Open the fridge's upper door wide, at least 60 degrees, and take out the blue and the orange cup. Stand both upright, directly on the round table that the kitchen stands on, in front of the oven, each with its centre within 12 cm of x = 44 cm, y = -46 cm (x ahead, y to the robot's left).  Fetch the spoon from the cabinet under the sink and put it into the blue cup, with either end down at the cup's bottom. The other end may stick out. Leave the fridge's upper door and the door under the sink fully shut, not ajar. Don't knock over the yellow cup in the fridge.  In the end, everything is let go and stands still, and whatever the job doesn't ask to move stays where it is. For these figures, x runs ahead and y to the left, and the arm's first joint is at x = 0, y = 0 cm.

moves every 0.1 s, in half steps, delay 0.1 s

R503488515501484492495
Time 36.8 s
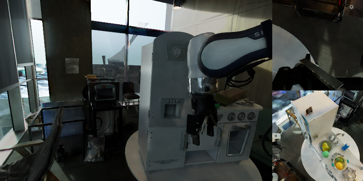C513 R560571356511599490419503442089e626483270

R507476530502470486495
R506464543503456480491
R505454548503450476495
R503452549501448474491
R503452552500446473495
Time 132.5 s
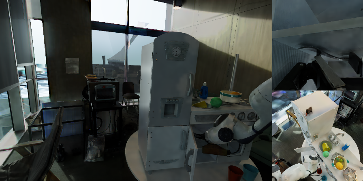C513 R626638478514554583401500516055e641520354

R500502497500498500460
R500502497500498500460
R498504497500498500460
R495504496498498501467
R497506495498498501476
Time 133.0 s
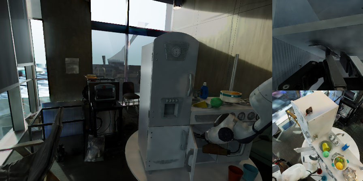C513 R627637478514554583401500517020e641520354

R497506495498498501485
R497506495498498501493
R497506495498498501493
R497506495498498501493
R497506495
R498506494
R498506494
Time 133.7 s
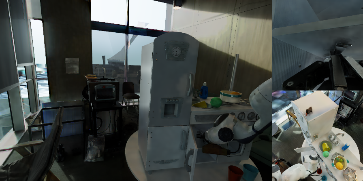C513 R626637478514554583401500516008e641520354

R498506494
R498506494
R498506494
R498506494
R498506494
R498506494
R498506494
R498506494
R498506494
R498506494
R498506494
R498506494
R498506494
R498506494
R498482480
R497460465
R499452437
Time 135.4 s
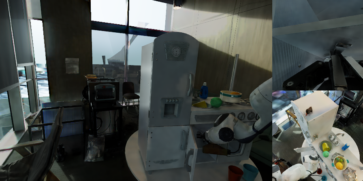C513 R626637478513554583401500515008e641519353

R506444415
R513436402e511412423
R517434421507504495493e515424428
R525430421507504493493
R529430420506502488493
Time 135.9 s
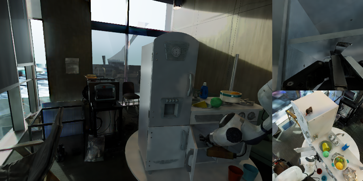C513 R625635464509559580401497514008e644512347

R527430414507500485493
R523432432507500485493e488430428
R525430428502496479493e478428425
R531434424493490470493
R532444435493490470493
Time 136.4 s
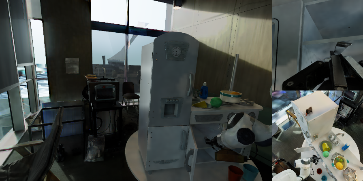C513 R627631449509561578401501510008e645503337

R533446437487488465493
R535446438482486461493
R537446434477482457493
R538444433475480454493
R540446439476480453493
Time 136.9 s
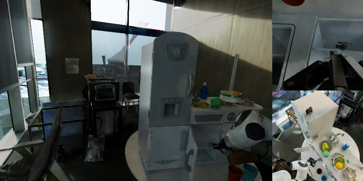C513 R630630436511571569402519496008e640496331

R541446444476478453493
R548452453476478453493
R558458461475478454493
R570468474475478454493
R580474485473478455493
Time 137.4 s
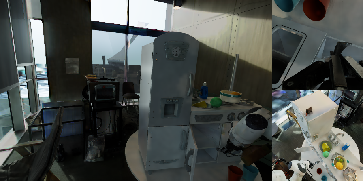C513 R637628425519580557411539475008e633491326

R586482497470476455493
R592486505470476455493
R597492512470476455493
R600498512469478453493
R600506517467478454493
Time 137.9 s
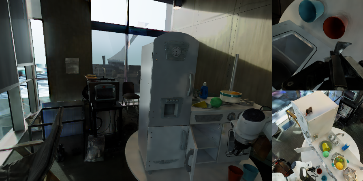C513 R651629424530584545428551452008e633491326

R600508522467478454493
R600508527466478456493
R601508528466478456493
R597508526467480457493
R587506526470484462493
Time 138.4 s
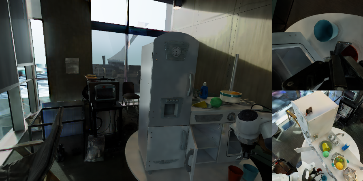C513 R667632425545583534452554431008e636494330

R576502524474488467493
R555494522483494476493
R548490520486496480493
R546486516489496481493
R545484515489496481493
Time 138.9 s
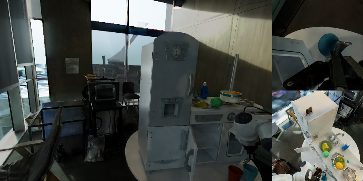C513 R677636427553580528466550420008e639498335

R544484513489498481493
R540484515490498483493
R538482515490498483493
R538482515493498483493
R537482513493500483493
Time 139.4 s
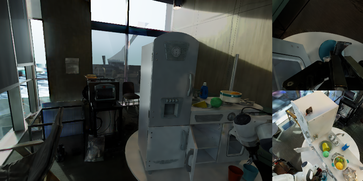C513 R681637427557578525472547416008e639500337

R531480512494500485493
R527478513496502488493
R524476513497502490493
R523476511499502488493
R521476509500504490493
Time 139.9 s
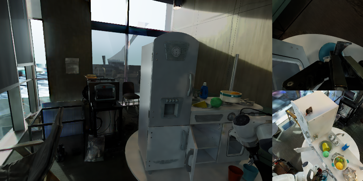C513 R683638428558578524475546415008e640501338

R521476509500504490493
R516478508500502493493
R509484506
R506490501
R500494497
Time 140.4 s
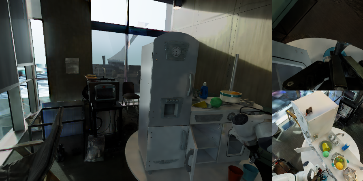C513 R685635430561575524476547415008e639501338

R499496496
R498496494
R499496496
R498496497
R498496497
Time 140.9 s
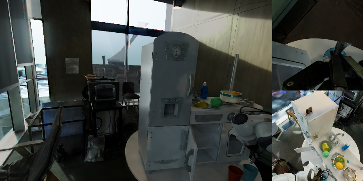C513 R685635429561575523476546415008e639501338

R498496497
R498498497
R498500497
R497500495
R497502495
R498500497
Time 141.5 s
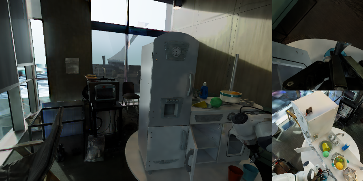C513 R685635429562575524476546415008e639501338

hold
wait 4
R504526502
R506552505
R507576510
R509596516
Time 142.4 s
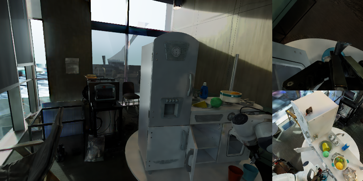C513 R685637428561576523476545414008e639501338

R512580521
R513578528
R513570532505500497493
R513566532505500497493
R512554531505500497493
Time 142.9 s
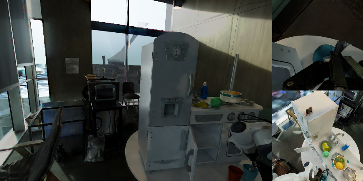C513 R685648428561577521475544414008e642508344

R511550529506500498493
R513546528508500497493
R511544526508500497493
R512542523506500498493
R509540523506500498493
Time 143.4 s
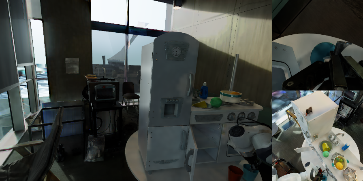C513 R685654429561576521475544414008e644512347

R509540523505500497493e499538530
R509540523505500497493
R508536521506500498493
R508532521506500498493
R510526520506500498493
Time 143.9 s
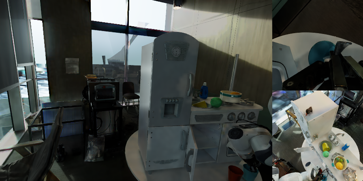C513 R686657429561576521475544414008e643515350

R508522519506500498493
R508520519506498498493
R507520517506498498493
R506520515
R503516510
